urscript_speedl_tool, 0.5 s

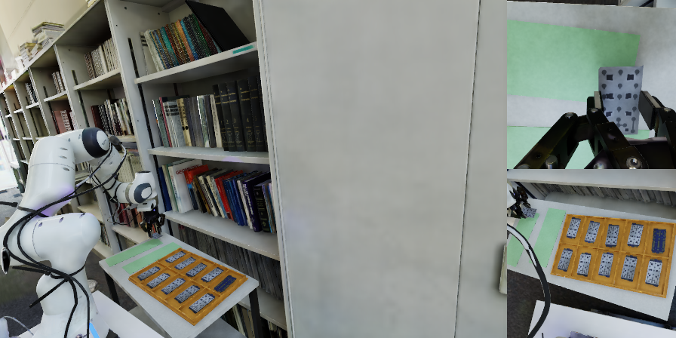R -592 614 1288, -7 100 5, 66 1 75, 42. Camera 643, -3 25 97, 99 12 0

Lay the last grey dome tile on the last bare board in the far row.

speedl(in_tool([-0.142, -0.013, -0.015, 0.04, 0.00, -0.41]), a=5)
rq_move(167)
